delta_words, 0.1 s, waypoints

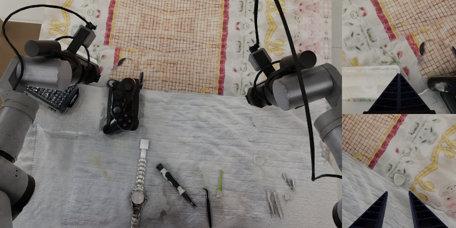R 233 1045 376, -19 92 35, 88 0 48, 43. L -221 1079 465, 26 85 47, 87 1 -49, 2. Camera 1104, 0 96 29, 100 0 0

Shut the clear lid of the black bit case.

R right 0 tipaway 0 open 2 L right 2 up 22 away 5 tipaway 5 tipright 3 close 2
